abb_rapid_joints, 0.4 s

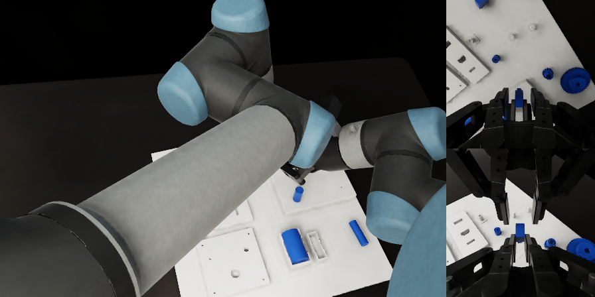R joints -200 -68 122 -149 -44 -82, 583 -124 92, 31 66 -68, 90 -43 0, 12. L joints -217 -58 85 -118 -100 -101, 602 -88 114, -8 -16 -98, 90 -43 0, 31. Camera 153 -10 755, 57 -1 -82, -2 -100 0
T_ROB_R: MoveAbsJ [-199.6,-68.2,121.7,-149.3,-43.5,-81.6], vmax, fine, tool0;
T_ROB_R: g_MoveTo 11.6;
T_ROB_L: MoveAbsJ [-217.2,-57.9,84.6,-118.4,-100.0,-101.4], vmax, fine, tool0;
T_ROB_L: g_MoveTo 30.9;

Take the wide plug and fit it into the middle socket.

T_ROB_R: g_MoveTo 0.3;
T_ROB_L: MoveAbsJ [-217.2,-57.7,85.1,-119.2,-100.0,-101.5], vmax, fine, tool0;
T_ROB_L: g_MoveTo 31.2;
